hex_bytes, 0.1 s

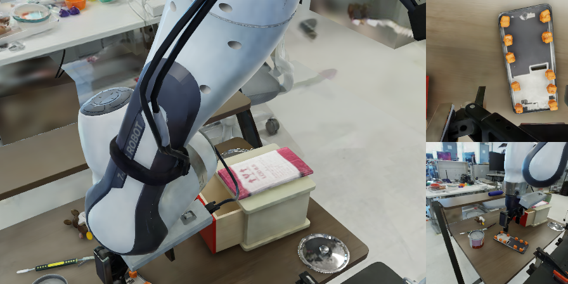R -109 660 506, 7 100 1, -78 5 -63, 89. Camera 732, 0 60 80, 100 0 0

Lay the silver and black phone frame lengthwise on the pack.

80A81B8087E87FB79E001
